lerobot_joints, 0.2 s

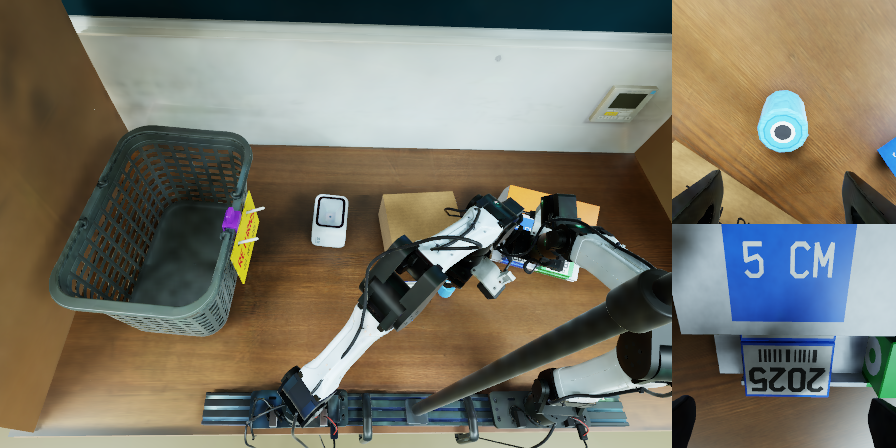R joints -4 89 53 -32 5 13, 344 -285 97, 39 -11 -92, -27 -96 0, 89. L joints -52 132 118 -76 0 82, 281 -101 100, 0 -1 -100, -74 68 -1, 62. Camera -119 211 940, 54 -3 -84, 0 -100 4
{"right_j1.pos": -3.8, "right_j2.pos": 88.8, "right_j3.pos": 53.1, "right_j4.pos": -31.7, "right_j5.pos": 5.0, "right_j6.pos": 13.3, "right_grip.pos": 89, "left_j1.pos": -52.5, "left_j2.pos": 131.5, "left_j3.pos": 117.9, "left_j4.pos": -75.6, "left_j5.pos": 0.3, "left_j6.pos": 81.8, "left_grip.pos": 62}

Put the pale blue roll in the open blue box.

{"right_j1.pos": -3.8, "right_j2.pos": 88.8, "right_j3.pos": 53.1, "right_j4.pos": -31.7, "right_j5.pos": 5.0, "right_j6.pos": 13.3, "right_grip.pos": 89, "left_j1.pos": -52.8, "left_j2.pos": 132.3, "left_j3.pos": 118.7, "left_j4.pos": -76.1, "left_j5.pos": -0.3, "left_j6.pos": 82.3, "left_grip.pos": 63}
